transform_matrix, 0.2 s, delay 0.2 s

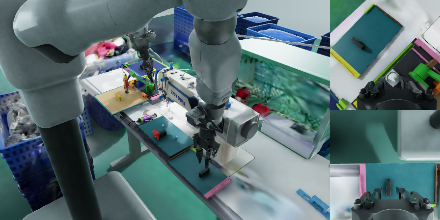R 338 -374 72, 0 -1 -100, -1 100 -1, 33. L 548 234 74, 18 -18 -97, -71 -70 0, 35. Camera -124 -763 711, 50 65 -58, 80 -61 0
right matrix: -1.000 -0.011 -0.003 0.338 -0.011 1.000 -0.013 -0.374 0.003 -0.013 -1.000 0.072; gripper: 0.033
left matrix: 0.678 -0.713 0.177 0.548 -0.691 -0.701 -0.175 0.234 0.249 -0.003 -0.969 0.074; gripper: 0.035

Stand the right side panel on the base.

right matrix: -1.000 -0.011 -0.003 0.338 -0.011 1.000 -0.011 -0.374 0.003 -0.011 -1.000 0.072; gripper: 0.032
left matrix: 0.681 -0.711 0.173 0.542 -0.689 -0.703 -0.176 0.239 0.247 0.000 -0.969 0.103; gripper: 0.036
